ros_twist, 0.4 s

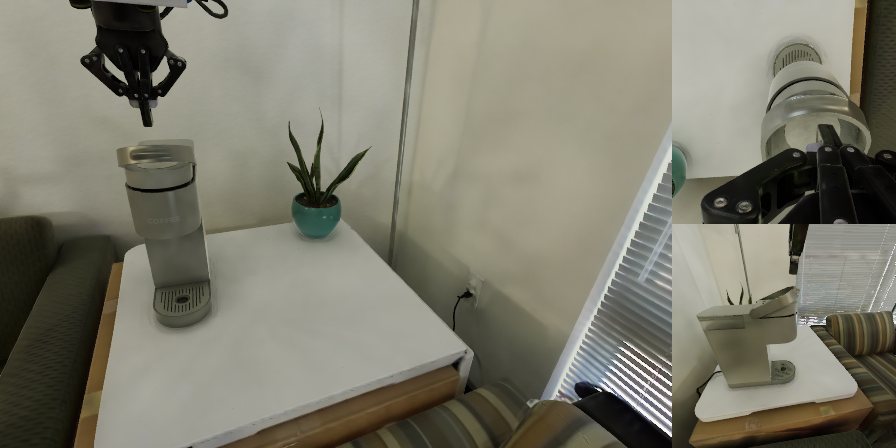R 619 168 390, 5 7 -100, -77 64 0, 0. Camera 317 -347 503, 76 46 -46, 54 -84 5

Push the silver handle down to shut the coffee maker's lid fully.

twist: {linear: {x: -0.001, y: -0.001, z: -0.002}, angular: {x: 0.00, y: 0.00, z: -0.01}}
gripper: {position: 0.000}
